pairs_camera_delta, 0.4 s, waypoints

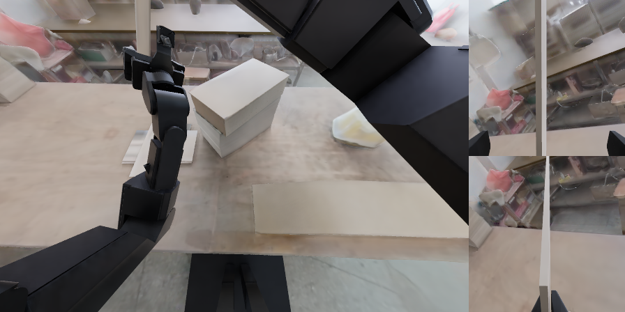R -165 -359 253, -63 -48 61, 74 -13 66, 2. L -212 -251 334, -43 -85 31, 75 -13 65, 75. Base. Camera 526, 0 -50 -86

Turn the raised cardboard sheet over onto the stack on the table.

R: position x=+2 y=-1 z=+1 rotation rx=+0.0 ry=+0.1 rz=+0.2 grip=-2 | L: position x=-3 y=-3 z=+3 rotation rx=-0.2 ry=-0.3 rz=+0.0 grip=+1 | base forward=+0 left=+0 turn_left=+0.0
